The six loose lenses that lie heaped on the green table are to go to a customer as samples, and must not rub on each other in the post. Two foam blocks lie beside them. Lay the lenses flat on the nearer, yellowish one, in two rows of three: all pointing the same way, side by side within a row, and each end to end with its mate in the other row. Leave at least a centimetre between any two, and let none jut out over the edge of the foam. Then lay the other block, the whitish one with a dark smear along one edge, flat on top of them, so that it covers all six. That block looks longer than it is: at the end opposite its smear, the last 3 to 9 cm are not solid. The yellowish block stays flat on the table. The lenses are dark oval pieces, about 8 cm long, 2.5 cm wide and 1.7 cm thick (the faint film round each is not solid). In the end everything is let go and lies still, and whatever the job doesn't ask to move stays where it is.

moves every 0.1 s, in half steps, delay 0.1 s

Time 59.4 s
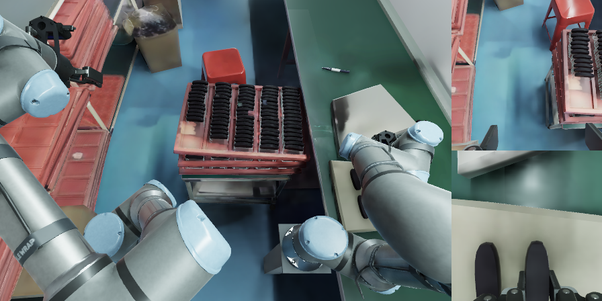C561 R632726346500600501600500502026 L398637381501589545600499499088

R498506496
R498504496
R498504496
hold
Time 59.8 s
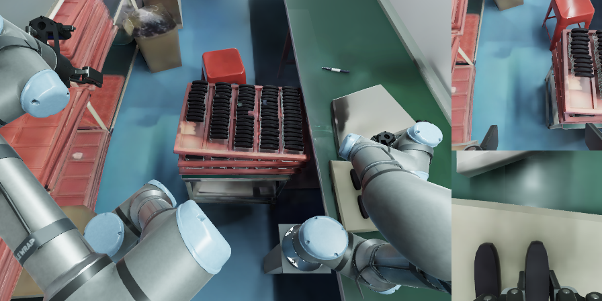C561 R632727346499600500600501502026 L398637381501589545600499499088

hold
hold
hold
hold
R502498502500500500514
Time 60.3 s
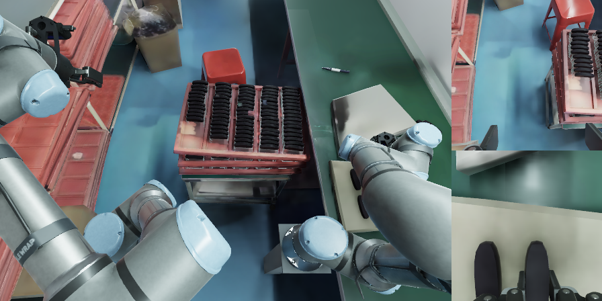C561 R632727346499600500600501502026 L398637381501589545600499499088

R502498502500500500508
R502486502500500500508
R500474502500500500508
R513448511500492498500
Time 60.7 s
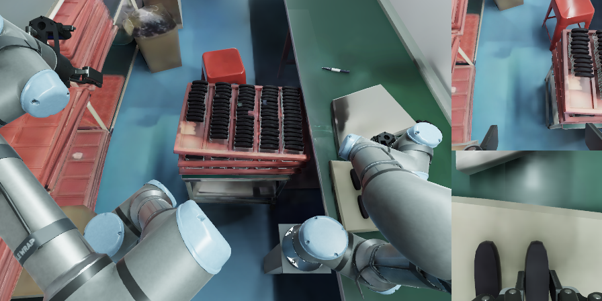C561 R632727346499600500600501502035 L398637381501589545600499499088

R527424518500486498500
R570430546500480498500
R608444570500476500500
R643464591500474500500
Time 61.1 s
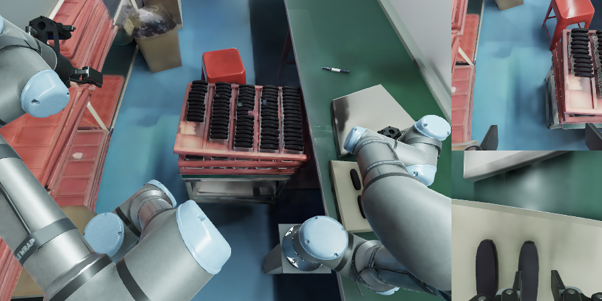C561 R636719349500600500600500508033 L398637381501589545600499499088

R664480604500472500500
R677490612500472500500
R683496616500470500500
R685500616500470500500
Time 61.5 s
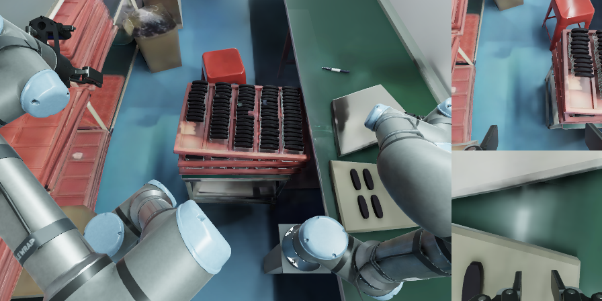C561 R656716362499600500598501519033 L398637381501589545600499499088

R687500616500470500500
R687502616500470500500
R687502616500470500500
R687502616500470500500
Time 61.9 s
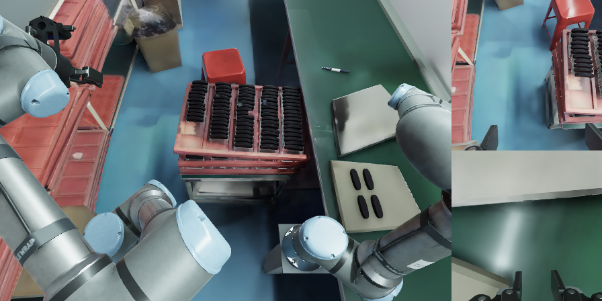C561 R678716376499600500595501532033 L398637381501589545600499499088

R685500616500470500500
R685500616500470500500
R685500616500470500500
R681506614500470500500
